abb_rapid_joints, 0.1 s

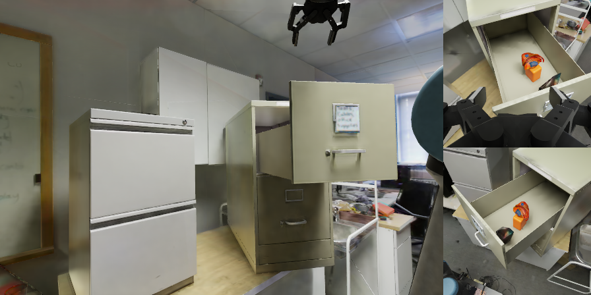R joints -206 -105 39 -72 -102 17, 302 -57 850, 56 -51 -65, -72 -69 -8, 85. Camera -27 518 539, 80 -59 3, -59 -80 -2
MoveAbsJ [-206.3,-105.1,39.4,-72.3,-102.1,16.8], vmax, fine, tool0;
g_MoveTo 84.8;

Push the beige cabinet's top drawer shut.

MoveAbsJ [-205.5,-105.7,40.9,-72.8,-103.0,17.7], vmax, fine, tool0;
g_MoveTo 85.0;
